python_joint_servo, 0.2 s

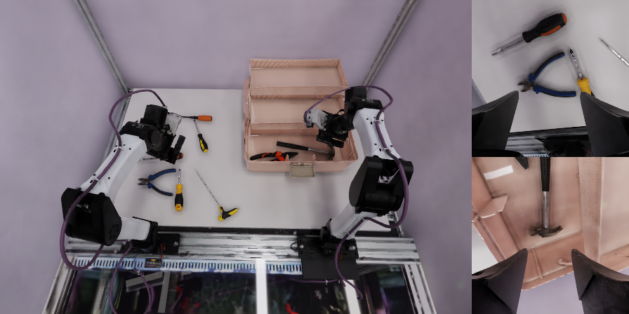R joints -7 95 82 -61 -18 -87, 365 -329 167, 33 28 -90, 94 -18 29, 58. L joints -11 75 63 -53 -5 10, 278 276 159, 45 2 -89, -30 -94 -17, 83. Camera -205 -8 944, 52 2 -85, 3 -100 -1
right.servo_j([-0.124, 1.650, 1.440, -1.059, -0.322, -1.510])
right.gripper.move(0.058)
left.servo_j([-0.198, 1.317, 1.105, -0.917, -0.088, 0.170])
left.gripper.move(0.083)

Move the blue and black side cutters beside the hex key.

left.servo_j([-0.149, 1.345, 1.139, -0.967, -0.101, -0.070])
left.gripper.move(0.084)
